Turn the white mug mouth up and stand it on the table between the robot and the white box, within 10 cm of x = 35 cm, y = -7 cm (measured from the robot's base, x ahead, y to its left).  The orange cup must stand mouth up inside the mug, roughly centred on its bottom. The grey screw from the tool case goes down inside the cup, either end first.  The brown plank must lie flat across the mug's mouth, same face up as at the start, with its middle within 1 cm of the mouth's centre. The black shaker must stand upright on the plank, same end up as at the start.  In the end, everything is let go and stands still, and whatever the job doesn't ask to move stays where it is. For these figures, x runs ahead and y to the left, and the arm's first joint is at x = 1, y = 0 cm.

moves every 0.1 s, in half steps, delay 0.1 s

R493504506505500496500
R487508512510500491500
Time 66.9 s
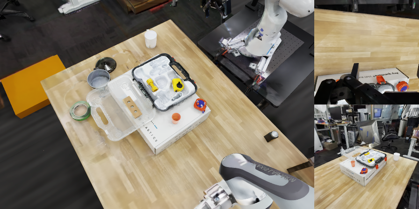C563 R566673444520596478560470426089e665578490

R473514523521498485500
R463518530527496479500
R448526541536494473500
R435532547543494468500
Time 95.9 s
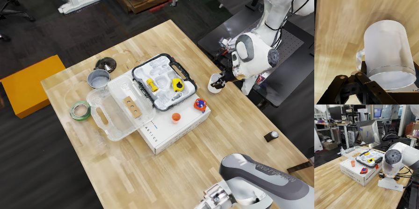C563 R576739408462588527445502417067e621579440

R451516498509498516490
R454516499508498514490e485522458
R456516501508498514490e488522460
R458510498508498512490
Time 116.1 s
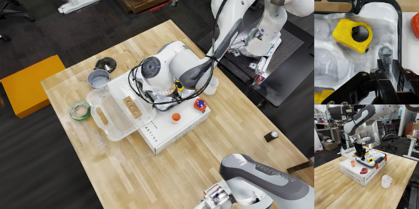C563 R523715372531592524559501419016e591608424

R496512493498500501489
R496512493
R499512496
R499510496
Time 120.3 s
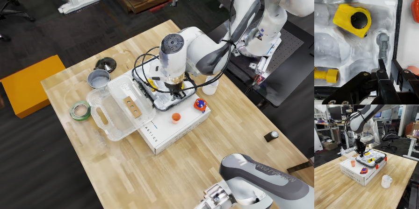C563 R520708370509599508559501420017e601593432

R538488535470502540506
R531488533480502529500
R528488529481502529506
R520488525480504529506
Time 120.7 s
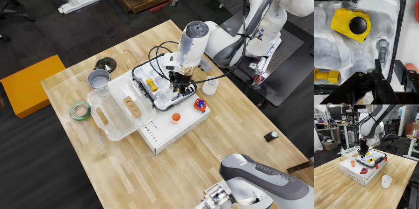C563 R523708372491599494560501420028e610584439

R515492521481504527505
R515498521485504519500
R509496516489502514500
R502492514494502508500
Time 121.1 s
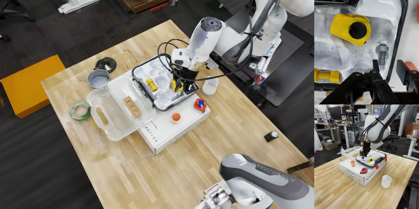C563 R526708374479597486559501420034e615581443

R499488511495504506500
R497488509495504506500
R494488508495504506500
R494490508497502505500
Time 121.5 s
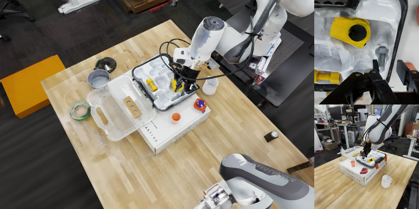C563 R526708374477596485559501420035e615581443

R497492509
R497494509
R498496507
R497498503
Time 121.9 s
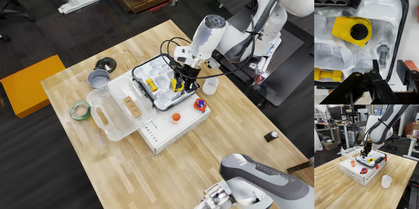C563 R526707375476596484559501419035e616580444

hold
hold
hold
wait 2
R499508496500502500485
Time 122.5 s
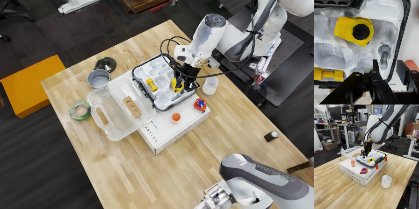C563 R526707375475596484559502419035e616580444

R497514497500502500485
R497516497500502500488
R496522495499504498482
R496526493499504498485
